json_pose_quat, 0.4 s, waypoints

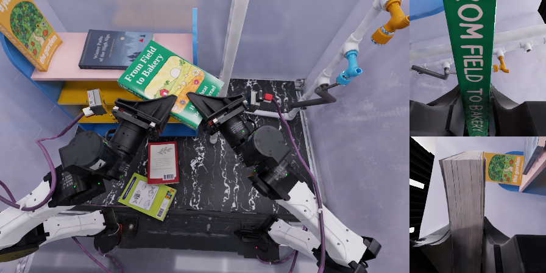R 256 -13 513, 77 60 21, 15 15 -98, 23. L 242 40 519, 93 -35 9, -15 -14 98, 23. Camera -28 -41 903, 44 0 -90, 4 -100 2
{"right": {"position": [0.256, -0.013, 0.513], "rotation": [0.703, -0.561, 0.284, -0.333], "gripper": 0.023}, "left": {"position": [0.242, 0.040, 0.519], "rotation": [0.567, 0.586, 0.332, 0.475], "gripper": 0.023}}

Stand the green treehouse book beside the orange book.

{"right": {"position": [0.234, -0.029, 0.506], "rotation": [0.700, -0.566, 0.287, -0.328], "gripper": 0.095}, "left": {"position": [0.240, 0.044, 0.528], "rotation": [0.580, 0.572, 0.333, 0.475], "gripper": 0.000}}
